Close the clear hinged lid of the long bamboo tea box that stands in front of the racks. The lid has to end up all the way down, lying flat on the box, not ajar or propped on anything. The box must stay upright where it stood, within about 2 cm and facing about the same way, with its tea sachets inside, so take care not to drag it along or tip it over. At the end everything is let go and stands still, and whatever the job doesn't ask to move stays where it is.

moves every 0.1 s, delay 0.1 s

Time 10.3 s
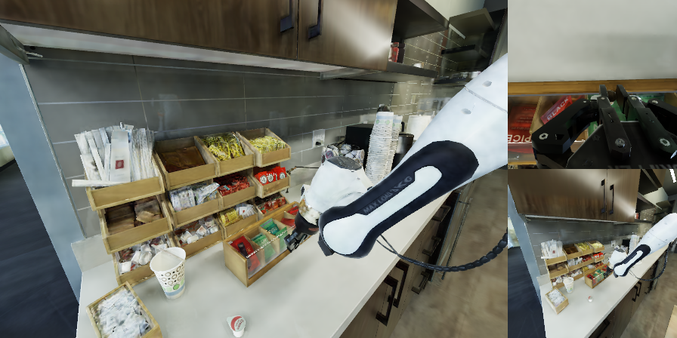C519 R528617378475592531423500436019e606495287

R503503498
R503502498
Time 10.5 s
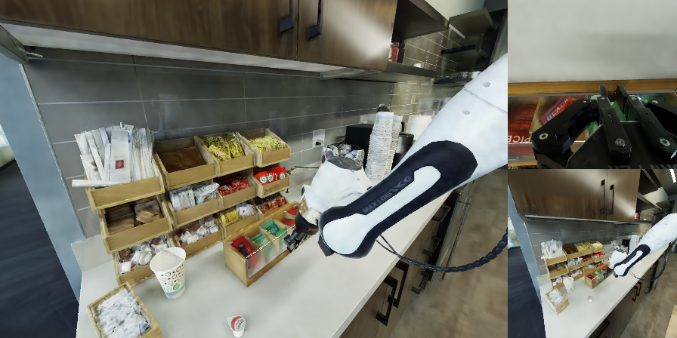C519 R528617378474592531423500436019e606495287

R503501498
R503500498
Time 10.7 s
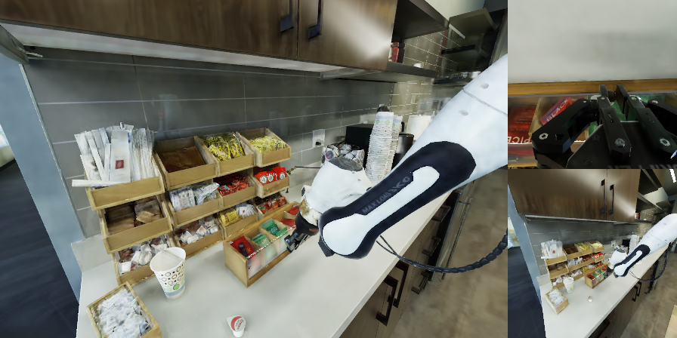C519 R528618378474591531423500436019e606495287

R502500498
R502500498
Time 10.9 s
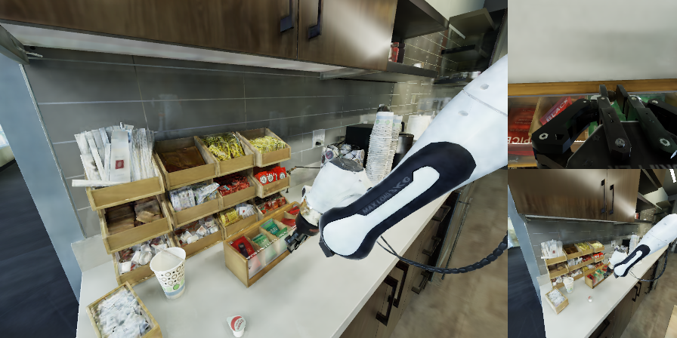C519 R528618378474591531423500436019e606495287

R502500498
R502500498
R502499498
R501499498
R501499499
R501499499
R501498499
R501498499
R501498499
hold
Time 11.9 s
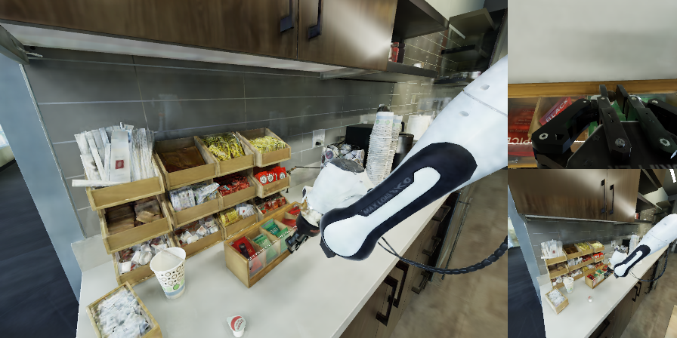C519 R529618377474591531423500436019e606495287

hold
hold
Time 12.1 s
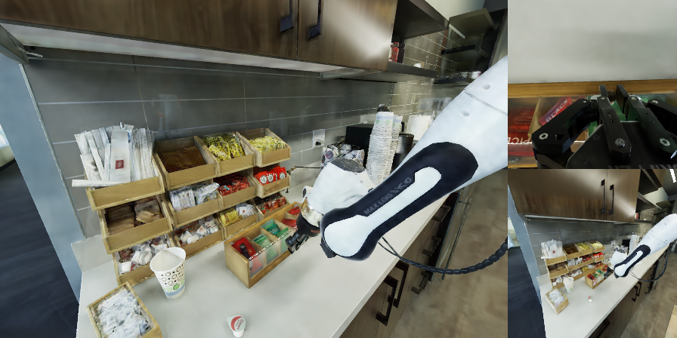C519 R529618377474591531423500436019e606495287

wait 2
R500499500500500500540
R500498500500500500540
